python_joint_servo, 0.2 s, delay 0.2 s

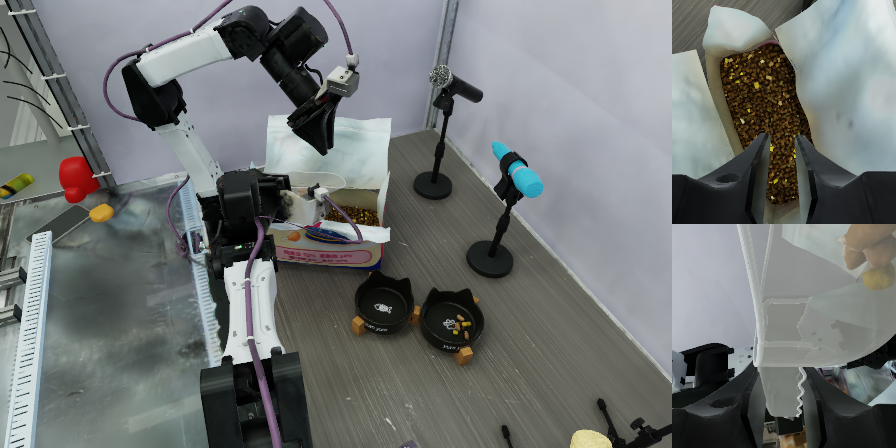R joints 81 71 53 6 20 85, 86 113 312, 47 86 -19, 4 -23 -97, 26. L joints -28 72 95 -70 13 12, 237 147 330, 48 -51 -72, -71 -70 3, 17. Camera 8 -529 843, 24 65 -72, 94 -34 0
right.servo_j([1.419, 1.236, 0.934, 0.101, 0.351, 1.482])
right.gripper.move(0.026)
left.servo_j([-0.481, 1.265, 1.663, -1.221, 0.227, 0.210])
left.gripper.move(0.017)

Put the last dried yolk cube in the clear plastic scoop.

right.gripper.move(0.000)
left.servo_j([-0.455, 1.164, 1.334, -0.923, 0.183, 0.166])
